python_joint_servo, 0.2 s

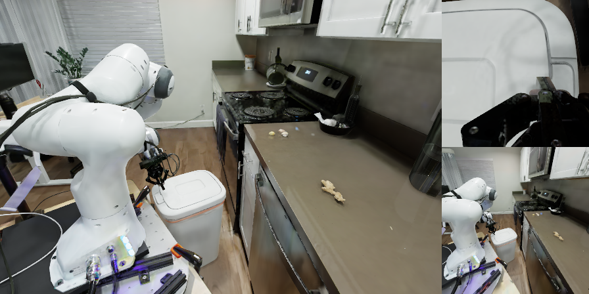R joints 44 67 17 -94 -49 128 16, 291 414 -271, 10 -45 -89, -97 13 -18, 0. Camera -24 -484 458, 54 69 -47, 79 -62 0
arm.servo_j([0.772, 1.177, 0.302, -1.649, -0.853, 2.242, 0.283])
arm.gripper.move(0.000)

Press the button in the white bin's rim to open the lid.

arm.servo_j([0.863, 1.213, 0.261, -1.640, -0.891, 2.283, 0.430])
